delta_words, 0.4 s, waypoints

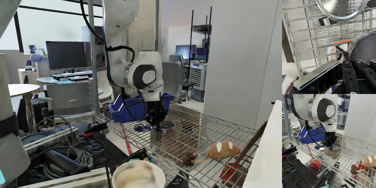R 73 344 702, 12 99 10, 82 -15 56, 5. Camera 352, 0 25 97, 100 0 0

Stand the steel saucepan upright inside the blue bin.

R left 57 up 132 away 95 tipnear 1 cw 9 tipleft 1 close 5
